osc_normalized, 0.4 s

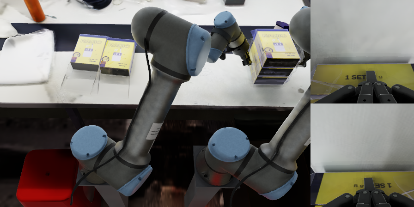R 480 -584 50, 0 57 -82, -100 0 0, 0. L 483 -420 52, 1 -57 -82, 100 1 1, 0. Camera -330 9 997, 53 0 -85, 1 -100 0

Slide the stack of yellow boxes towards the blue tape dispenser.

[-0.002, -0.130, -0.005, 0.000, 0.000, 0.000, 1.00, 0.003, -0.137, -0.006, 0.000, 0.000, 0.000, 1.00]
